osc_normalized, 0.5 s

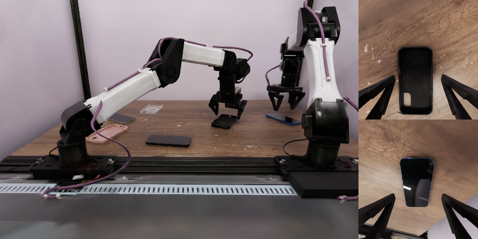R 420 -402 55, -4 3 -100, 39 -92 -4, 88. L 384 -154 36, 37 -15 -92, -46 -89 -4, 88. Camera -477 36 303, 95 1 -32, 1 -100 0

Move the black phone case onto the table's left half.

[-0.003, -0.002, -0.085, 0.000, 0.000, 0.000, -1.00, -0.006, 0.010, -0.009, 0.008, 0.006, -0.001, -1.00]
